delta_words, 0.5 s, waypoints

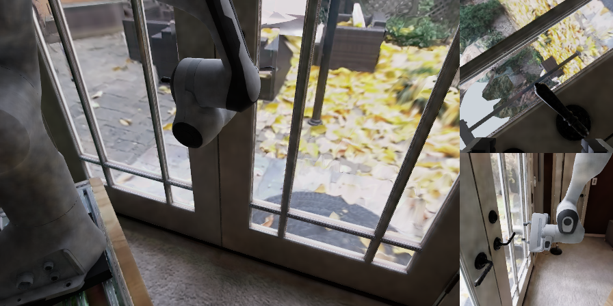R 20 345 786, 39 3 92, -54 82 21, 69. Camera 560, 0 59 81, 100 1 0

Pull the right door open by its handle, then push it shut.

R right 32 down 34 away 42 tipnear 10 ccw 2 tipright 27 open 1
